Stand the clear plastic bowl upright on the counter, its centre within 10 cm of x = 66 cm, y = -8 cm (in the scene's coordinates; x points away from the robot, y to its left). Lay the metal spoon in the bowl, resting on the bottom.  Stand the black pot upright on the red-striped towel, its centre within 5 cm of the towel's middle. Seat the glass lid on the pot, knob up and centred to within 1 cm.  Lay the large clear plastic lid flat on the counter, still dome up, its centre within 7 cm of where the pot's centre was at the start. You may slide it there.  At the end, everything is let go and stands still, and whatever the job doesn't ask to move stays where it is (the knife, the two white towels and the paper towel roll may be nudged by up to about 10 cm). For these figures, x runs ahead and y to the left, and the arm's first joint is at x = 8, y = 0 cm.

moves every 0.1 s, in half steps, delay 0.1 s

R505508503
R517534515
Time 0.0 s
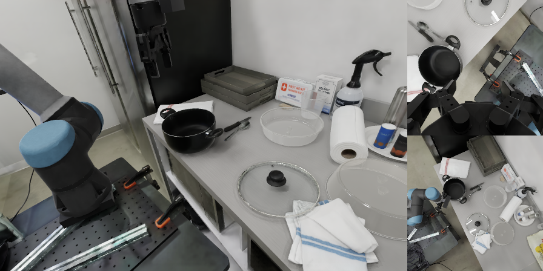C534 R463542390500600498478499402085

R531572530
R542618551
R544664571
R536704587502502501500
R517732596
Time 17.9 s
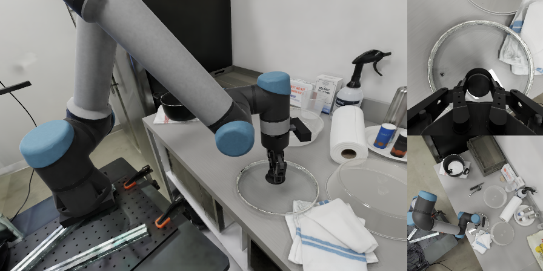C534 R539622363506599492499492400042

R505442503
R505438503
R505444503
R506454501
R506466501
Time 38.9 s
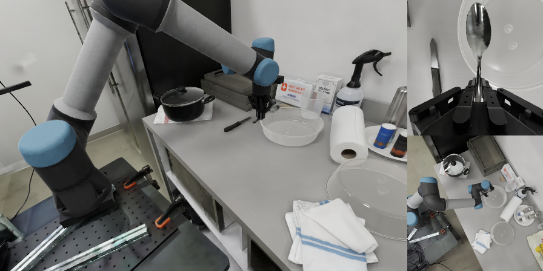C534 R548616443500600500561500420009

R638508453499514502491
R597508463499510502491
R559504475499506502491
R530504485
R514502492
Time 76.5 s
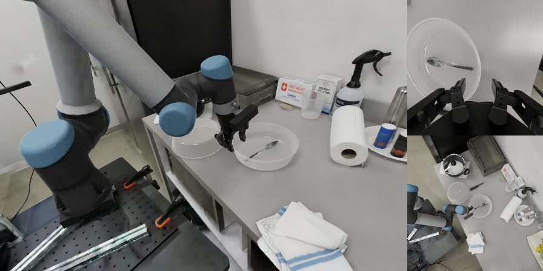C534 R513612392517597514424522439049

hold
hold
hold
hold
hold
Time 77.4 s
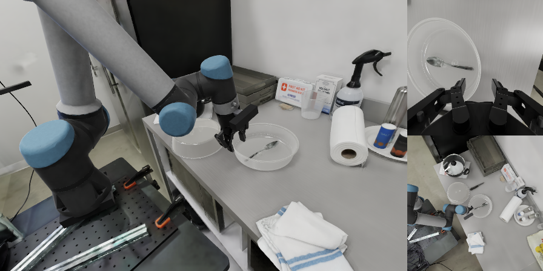C534 R513612392517597514424522439049

done
